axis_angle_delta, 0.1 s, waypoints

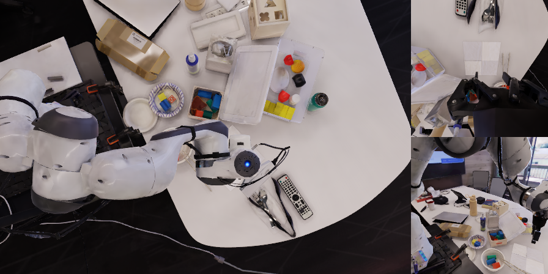R 527 -373 200, 0 0 -100, -94 -34 0, 72. Camera 436 -316 1342, 3 6 -100, 92 -40 0

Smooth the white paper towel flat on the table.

position: 0.2 -0.1 -0.1; rotation: -0.26 0.08 -0.96 0.4; gripper: 7.2
